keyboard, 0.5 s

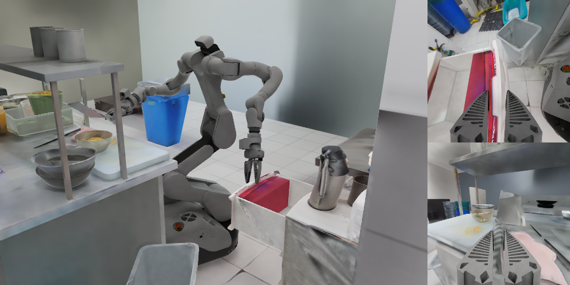R -566 575 1968, -35 17 -92, -94 -2 35, 29. L 192 824 1698, -6 87 -49, -71 31 64, 48. Base. Camera 683, 0 34 94, 100 0 0

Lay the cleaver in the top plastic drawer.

R> d57 f6 s31 i2 q11 j2 x29 L> a2 r19 w5 z2
